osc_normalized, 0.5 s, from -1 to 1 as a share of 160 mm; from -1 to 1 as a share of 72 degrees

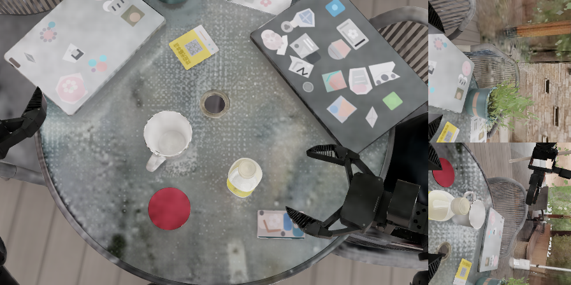R 321 -115 186, 35 89 -29, 93 -36 1, 94. L 473 345 208, 93 -24 -27, -24 -97 0, 94. Camera 205 3 873, 24 1 -97, 3 -100 0

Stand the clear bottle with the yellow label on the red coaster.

[-0.046, -0.054, -0.317, -0.001, 0.006, 0.034, -1.00, 0.000, 0.000, 0.000, 0.000, 0.000, 0.000, -1.00]
